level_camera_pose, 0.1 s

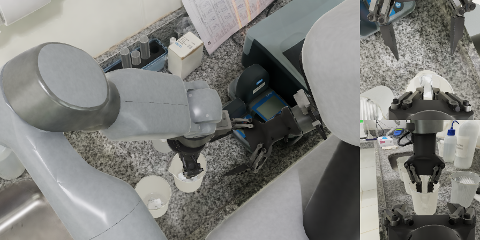R 87 931 420, -85 44 -28, -30 1 95, 89. L 19 973 398, 0 100 0, 21 0 -98, 17. Camera 1016, 0 87 49, 100 0 0
R522733355415544472470501595089 L505743349500600500521500402017

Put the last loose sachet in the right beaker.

L505743349500600500521500402032
